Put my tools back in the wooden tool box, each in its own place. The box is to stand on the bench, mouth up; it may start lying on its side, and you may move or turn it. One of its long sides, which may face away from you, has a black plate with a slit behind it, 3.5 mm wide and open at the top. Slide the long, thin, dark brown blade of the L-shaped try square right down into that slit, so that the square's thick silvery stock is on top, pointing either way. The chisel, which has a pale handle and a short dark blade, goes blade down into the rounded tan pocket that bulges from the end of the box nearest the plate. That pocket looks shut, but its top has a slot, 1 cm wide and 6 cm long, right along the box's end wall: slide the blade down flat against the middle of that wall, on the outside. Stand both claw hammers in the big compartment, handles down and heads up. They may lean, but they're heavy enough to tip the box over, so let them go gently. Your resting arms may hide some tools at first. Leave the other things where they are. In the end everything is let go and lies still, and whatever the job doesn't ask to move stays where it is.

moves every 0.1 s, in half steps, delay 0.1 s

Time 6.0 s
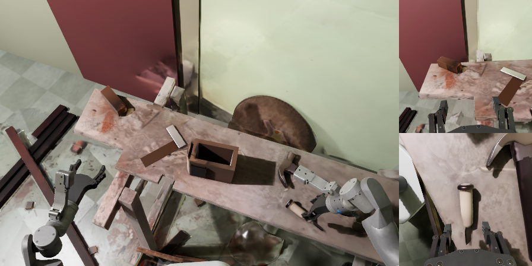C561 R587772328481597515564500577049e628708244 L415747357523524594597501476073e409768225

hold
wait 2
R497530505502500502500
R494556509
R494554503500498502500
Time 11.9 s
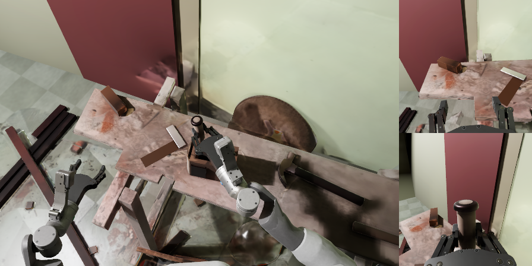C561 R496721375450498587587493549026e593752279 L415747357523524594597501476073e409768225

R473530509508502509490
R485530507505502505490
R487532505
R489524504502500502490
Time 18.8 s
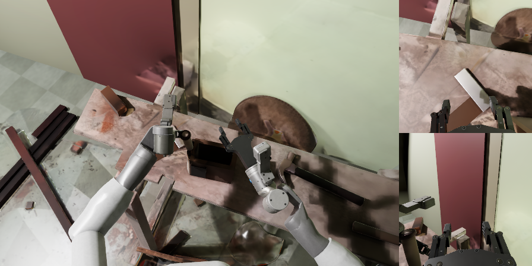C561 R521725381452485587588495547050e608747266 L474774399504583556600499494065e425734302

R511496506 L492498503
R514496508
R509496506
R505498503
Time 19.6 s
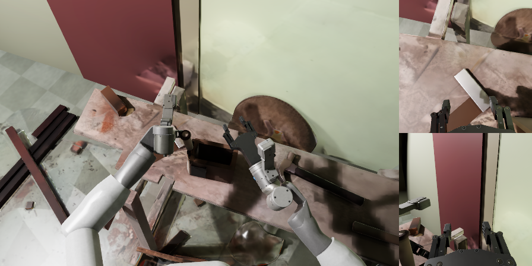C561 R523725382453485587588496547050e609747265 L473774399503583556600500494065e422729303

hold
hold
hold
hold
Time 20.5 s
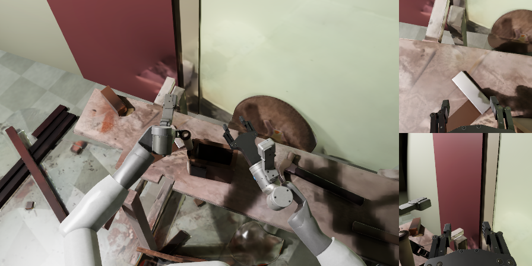C561 R524725382453485587588496547050e609747265 L474775401508581558599499488069e421729303

L492554522502520502500
L493542516500512502500
L494532513
L501524516
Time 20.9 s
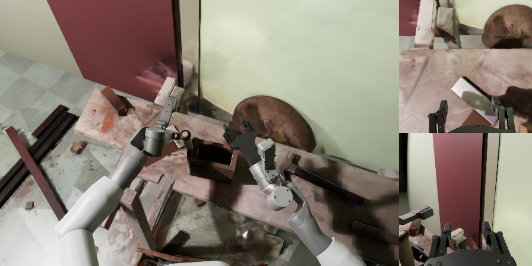C561 R524725382453485587588496547050e609747265 L473783405515580558597500475072e418729302

L503524514
L506518511
L504516511
L505510507
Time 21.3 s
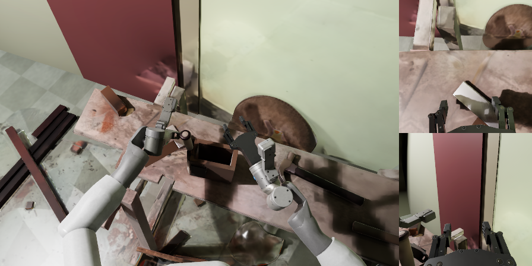C561 R524725382453485587588496547050e609747265 L473787407515580558597500475072e421729303

L507508505
L507508507
L508512509
L506512509
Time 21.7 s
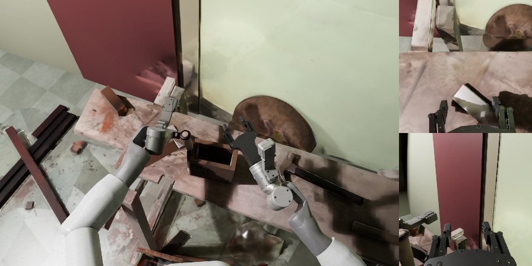C561 R524725382453485587588496547050e609747265 L473789409515580558597500475072e422729303

L505506503
L504502501
L504500499
L504500499
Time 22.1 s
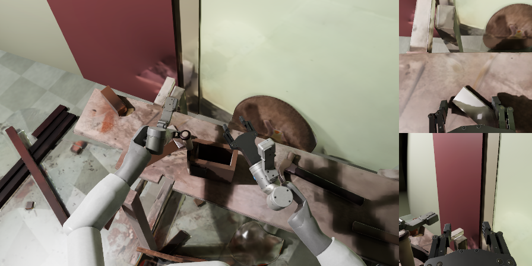C561 R524725382453485587588496547050e609747265 L473790409515580558597500475072e423729304

L504500499
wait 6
L494500491496504501500
L488500482492508501500
L477500476488510502491
L469500473487510505491
L466500472487512506489
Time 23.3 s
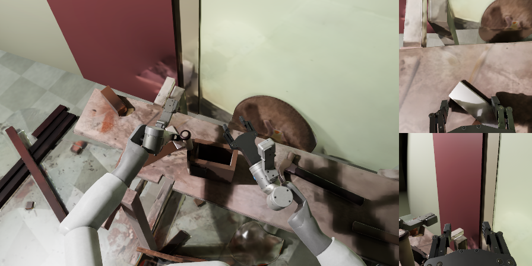C561 R524725382453485587588496547050e609747265 L472790405518584552595499469068e421727303

L468500471489512506494
L466500472489512506491
L468500471487512506494e478464502
L475500484492506503500e486464503
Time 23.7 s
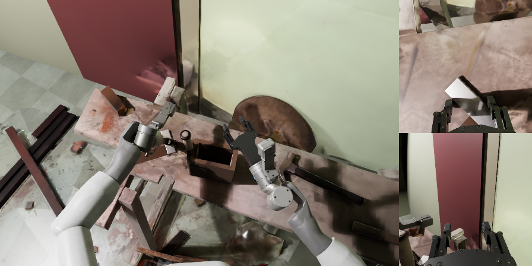C561 R524725382453485587588496547050e609747265 L468791399519588543592499460056e417724303

L475498488495504505494
L475500484493506505494
L479500484492506503500
L482500489494504503500
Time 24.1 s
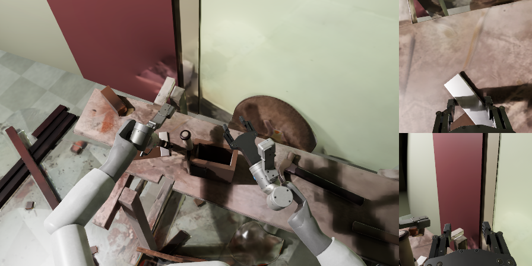C561 R524725382453485587588496547050e609747265 L465791396519591537589500455050e415718303

L482500491494504503500e494470503
L484500491494504503500e494466503
L478498492497504505500
L480498490497504505500
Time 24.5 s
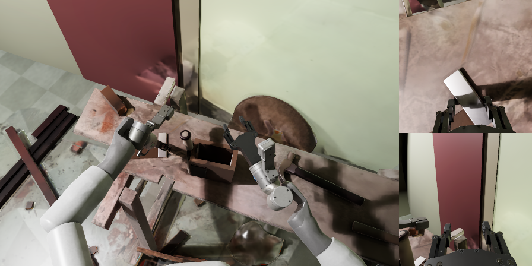C561 R524725382453485587588496547050e609747265 L463791393519593533588499452049e415714304

L484500493
L489500498e498482502
L492500499e500484502
L490498502
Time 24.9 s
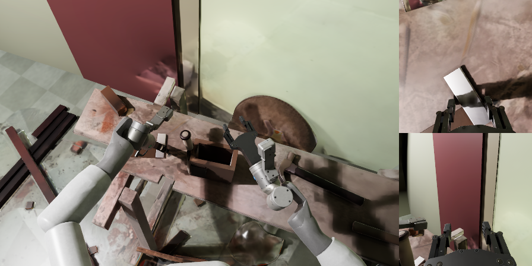C561 R524725382453485587588496547050e609747265 L462791392518593532587500451049e414712304

L496498501
hold
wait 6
L501500508498484500506
L505500515498470500506
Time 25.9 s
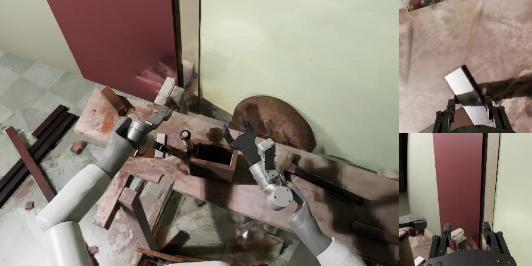C561 R524725382453485587588496547050e609747265 L460790393517593532588500453050e415712304

L513502518500466498500
L517504515500470498500
L512504512500480500500e524496510
L512502510500480500500e524490510
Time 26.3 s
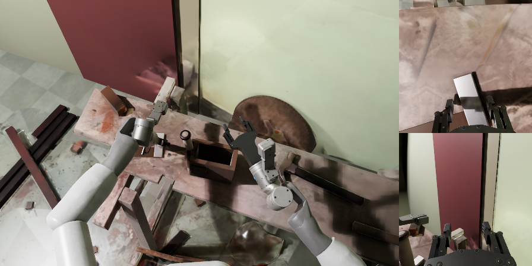C561 R524725382453485587588496547050e609747265 L461790396510594534596500474054e419715305

L501500514500476502500
L505500513500478500500
L508502511500482500500
L510506508500484500500
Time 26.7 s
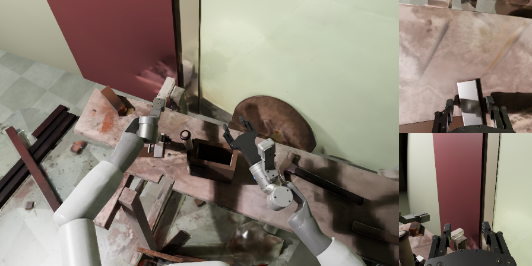C561 R524725382453485587588496547050e609747265 L461790398503594535599500489054e423714307

L509504504500492500500
L508504501
L506502499
L508502499
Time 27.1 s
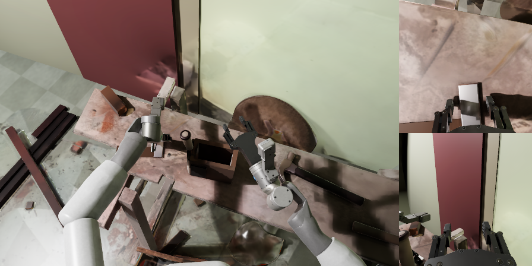C561 R524725382453485587588496547050e609747265 L461791399501593536600501495054e425715308

L508502499
L508502499
L506502499
hold
hold
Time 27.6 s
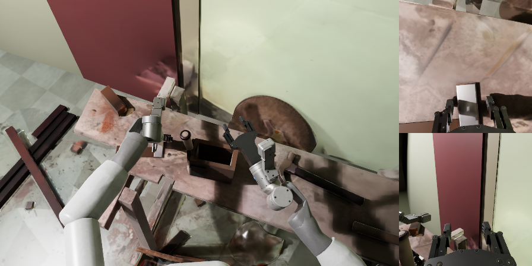C561 R524725382453485587588496547050e609747265 L462791399501594535600500495054e426715308

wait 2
L496500501500500498494
L492500501500502498494
L492500501500502498460
L490500500500500500460
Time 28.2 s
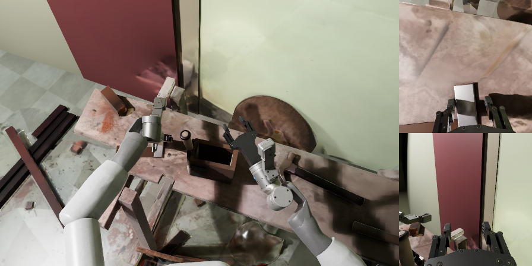C561 R524725382453485587588496547050e609747265 L462791399503594535600499493044e426715308

L492500499500498500463
L494500501500498500469
L494500501500498500469
L494500501500500500469
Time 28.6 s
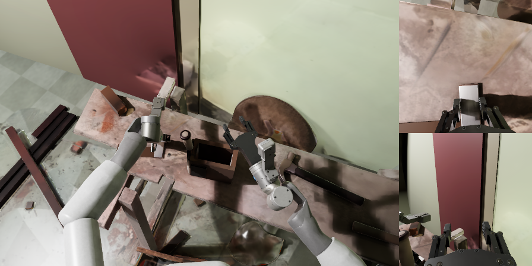C561 R524725382453485587588496547050e609747265 L462791399503594535600499493032e424714307

L486468499501496496490
L477436494501494494490
L467400500506490489490
L468386502507488484490
L466380504512482479490e438490473
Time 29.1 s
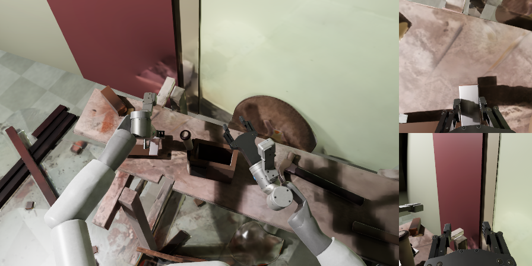C561 R524725382453485587588496547050e609747265 L457779398507593536600493499032e417711305

L470380504516480475490e437502469
L486388499514482467490
L487396496515482469490
L491396494517482468490
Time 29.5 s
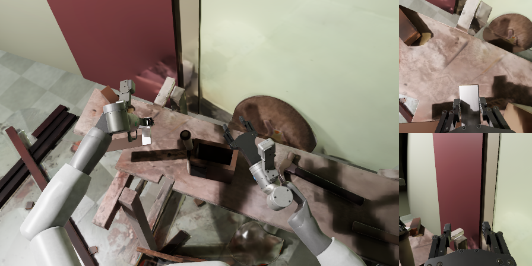C561 R524725382453485587588496547050e609747265 L452757398518587545596474511032e405710299

L494396491517484468490e464536470
L499402486516484466490
L505406483516486465490
L508408478516488465490
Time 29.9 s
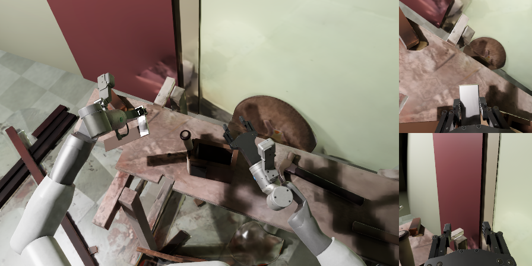C561 R524725382453485587588496547050e609747265 L451737396529576558586453519032e398716294

L512410475513486463490
L517418472513486463490
L525424471513488463490
L526436467512488465490
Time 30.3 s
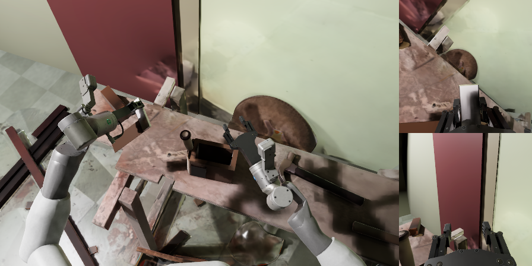C561 R524725382453485587588496547050e609747265 L452720391540562568569431522032e398727290

L528442466512488465490
L532454466512486465490
L530462466512484467490
L528474464511482470490
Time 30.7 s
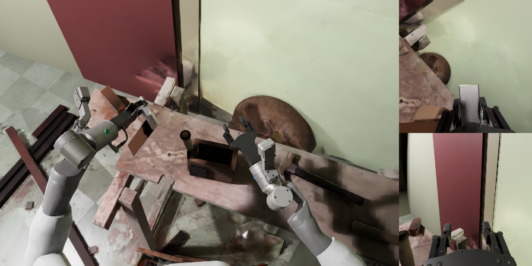C561 R524725382453485587588496547050e609747265 L458709384546545577548415522032e399735286

L530480466510480468490
L533492467511480470490e528562476
L537500467511480470490e536566477
L539508466509478470490
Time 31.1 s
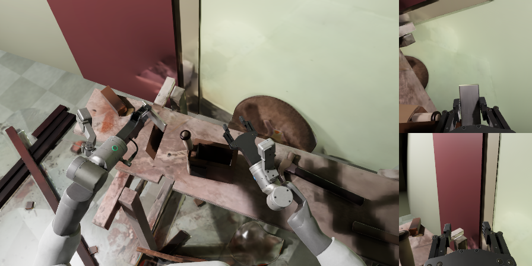C561 R524725382453485587588496547051e609747265 L463706379540530587525405521032e401745281

L537514467509478472490
L539522466509478474490
L537528469510476476490
L537534469508476476490
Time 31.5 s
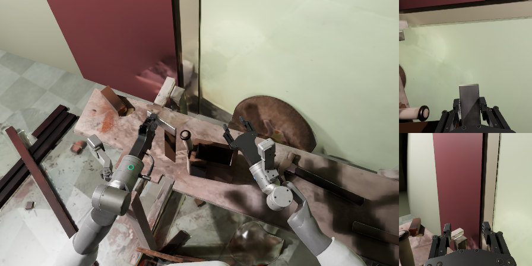C561 R524725382453485587588496547051e609747265 L467708373527516595502401516032e408756275

L537538469508476476490
L533536471508476478490e539534479
L530534474505480483490e538528483
L525526479504484487490
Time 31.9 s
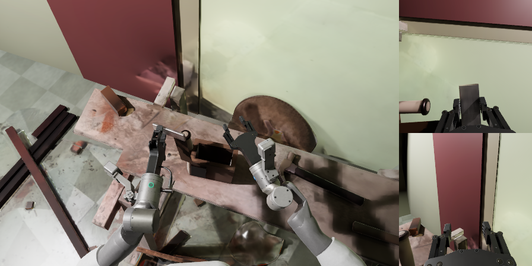C561 R524725382453485587588496547051e609747265 L472715368509507599484402509032e415764270

L518514488502494491490
L513512492501494494490
L504510491503490493490e545526477
L512514490503492493490e555532469
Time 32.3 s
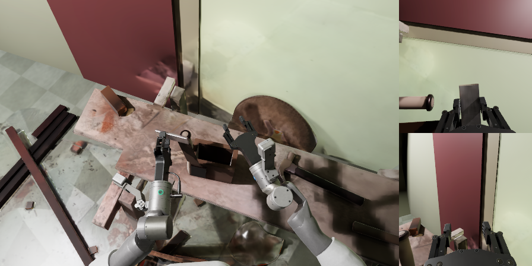C561 R524725382453485587588496547051e609747265 L474718366501504600478402505032e421767268

L511516492501492492490
L509512492503492493490
L510512490503492493490e544520472
L509510492501494496490e547520469
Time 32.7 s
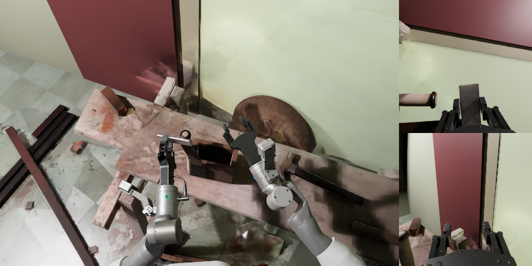C561 R524725382453485587588496547051e609747265 L475720364495503600474403501032e429772264

L508508497
hold
L498496500
L498496500
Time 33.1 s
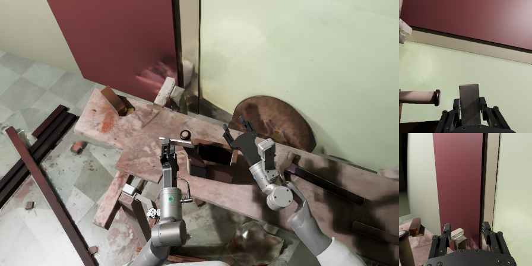C561 R524725382453485587588496547051e609747265 L476722363494503600473404501032e434774260

L498496500
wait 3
L502514498502500498490
L502530498
L503536504
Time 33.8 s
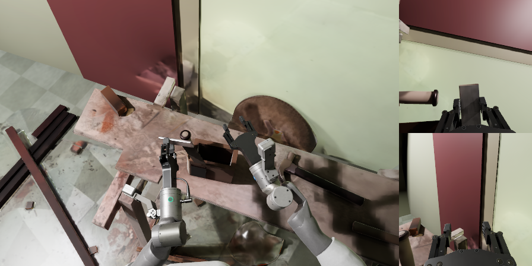C561 R524725382453485587588496547051e609747265 L476722363494501600471404499032e434774259

L502528510e508508476
L502520512500502502490e510506478
L502520510
L500520510498504500490
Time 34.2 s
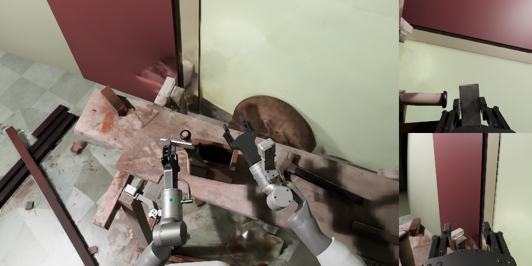C561 R524725382453485587588496547051e609747265 L477727365495501600472404499032e434776255

L500518512
L490512512499500504490
L486508511497500507490
L497502505498498513490
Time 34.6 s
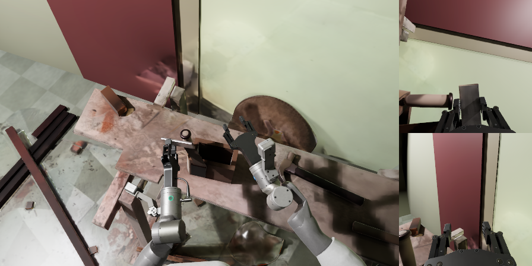C561 R524725382453485587588496547051e609747265 L476730367496502600472404501032e434776254

L510494500501498516490
L520494498501498518490
L520494498501498518490
L514498499502498510490
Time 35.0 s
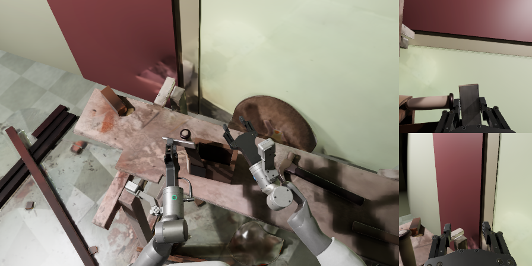C561 R524725382453485587588496547051e609747265 L478729367494502600483401501032e433775257

L514500499501500508490
L514500499500500510490
L516500499500500512490
L518498499502500512490
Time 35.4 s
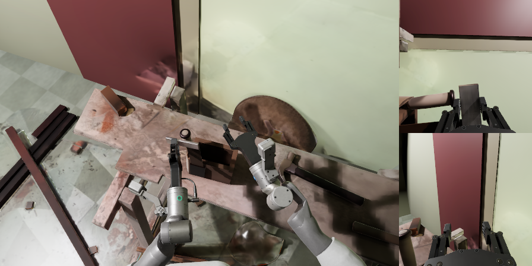C561 R524725382453485587588496547051e609747265 L480729367493501600490400500032e433774259

L518500499500500512490
L512502500499500508490
L504500501
hold
